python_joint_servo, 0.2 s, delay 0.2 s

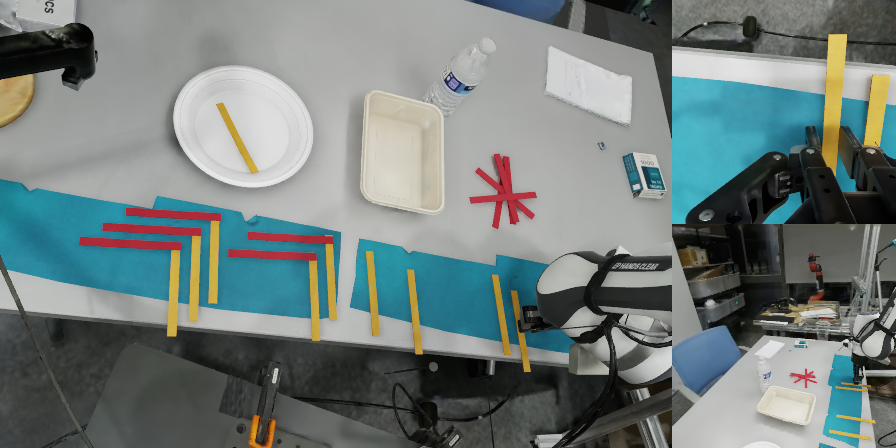R joints -44 41 8 -125 -20 167 -39, 446 -288 26, 1 0 -100, -34 94 -1, 21. Camera 53 246 865, 45 -17 -88, 27 -91 31
arm.servo_j([-0.761, 0.719, 0.132, -2.185, -0.346, 2.909, -0.672])
arm.gripper.move(0.021)

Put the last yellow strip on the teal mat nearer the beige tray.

arm.servo_j([-0.827, 0.524, 0.214, -2.273, -0.297, 2.779, -0.706])
arm.gripper.move(0.027)
